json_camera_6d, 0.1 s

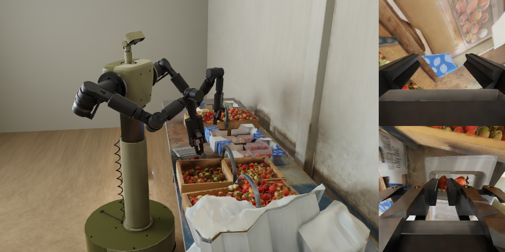R 57 139 1870, 17 91 37, -92 28 -27, 16. L 183 -22 2218, -4 94 35, -34 32 -89, 78. Camera 857, 0 -94 -34
{"right": {"position": [0.057, 0.139, 1.870], "rotation": [0.351, 0.295, -0.889, -0.920, 0.285, -0.268], "gripper": 0.016}, "left": {"position": [0.183, -0.022, 2.218], "rotation": [0.941, 0.150, -0.304, -0.337, 0.318, -0.886], "gripper": 0.078}}

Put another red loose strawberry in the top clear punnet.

{"right": {"position": [0.060, 0.166, 1.886], "rotation": [0.350, 0.298, -0.888, -0.921, 0.285, -0.267], "gripper": 0.017}, "left": {"position": [0.182, -0.022, 2.220], "rotation": [0.941, 0.151, -0.303, -0.336, 0.318, -0.886], "gripper": 0.078}}
